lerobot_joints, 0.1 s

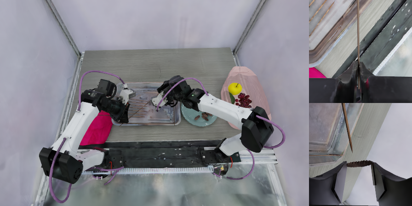R joints 43 84 61 -15 2 -85, 342 -42 181, 59 50 -63, 52 36 78, 45. L joints -18 69 62 -67 32 20, 171 167 172, 6 -58 -81, -70 -60 38, 2. Camera -154 37 941, 47 -1 -88, -5 -100 -1
{"right_j1.pos": 42.7, "right_j2.pos": 84.5, "right_j3.pos": 60.5, "right_j4.pos": -14.9, "right_j5.pos": 2.1, "right_j6.pos": -84.9, "right_grip.pos": 52, "left_j1.pos": -18.2, "left_j2.pos": 68.7, "left_j3.pos": 62.5, "left_j4.pos": -67.4, "left_j5.pos": 31.8, "left_j6.pos": 20.5, "left_grip.pos": 2}

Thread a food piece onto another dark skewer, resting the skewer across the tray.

{"right_j1.pos": 43.1, "right_j2.pos": 85.7, "right_j3.pos": 60.9, "right_j4.pos": -16.0, "right_j5.pos": 2.5, "right_j6.pos": -84.1, "right_grip.pos": 50, "left_j1.pos": -18.2, "left_j2.pos": 68.7, "left_j3.pos": 62.5, "left_j4.pos": -67.4, "left_j5.pos": 31.8, "left_j6.pos": 20.5, "left_grip.pos": 0}
